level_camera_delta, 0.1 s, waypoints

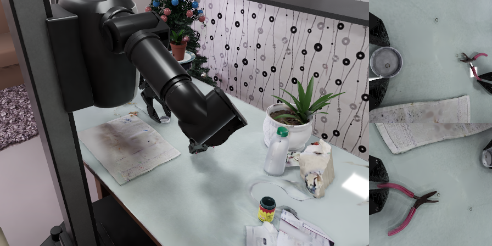R 46 785 1038, -14 82 56, 97 1 24, 9. L -92 791 1286, 44 71 -55, -78 0 -63, 48. Camera 803, 0 53 85, 100 0 0

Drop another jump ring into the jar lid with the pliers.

R499499502501500500491 L500500499500499500492
